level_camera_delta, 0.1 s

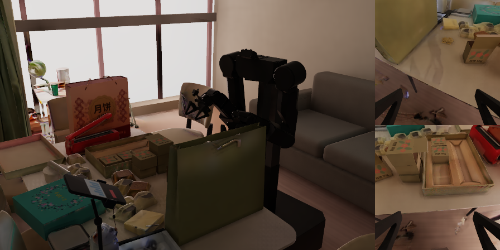R 23 644 1914, -71 57 -42, -51 1 86, 99. L 205 681 1650, -47 42 -77, -85 0 52, 99. Base. Camera 848, 0 34 94, 100 0 0

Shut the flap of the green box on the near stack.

R500500500 L500500500500500500499 B510501502
